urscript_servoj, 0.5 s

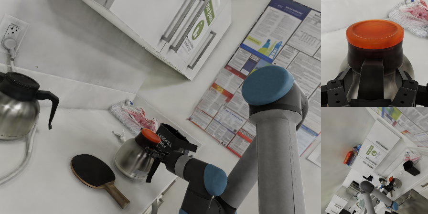R joints -188 -50 144 -252 -87 -1, 530 71 146, 92 -8 -38, -9 -100 0, 57. Camera 52 648 430, 70 -69 -16, -52 -66 55
servoj([-3.2880, -0.8742, 2.5082, -4.3903, -1.5169, -0.0246])
rq_move(83)

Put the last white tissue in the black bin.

servoj([-3.2922, -0.8888, 2.5259, -4.3939, -1.5131, -0.0257])
rq_move(1)
